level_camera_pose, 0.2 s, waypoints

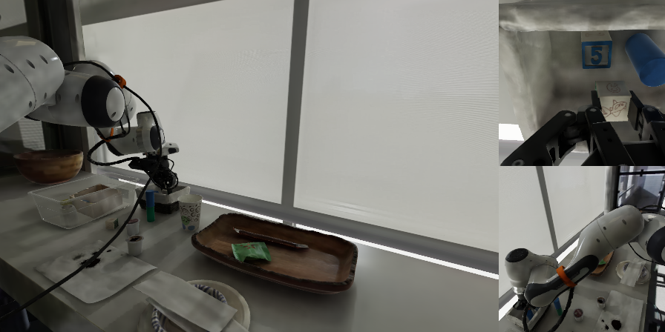R -347 372 1067, 11 97 23, -91 1 41, 30. Camera 445, 1 23 97, 100 -4 0
R413593517511597523409501541030

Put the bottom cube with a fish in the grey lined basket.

R414592519511596525408500539000
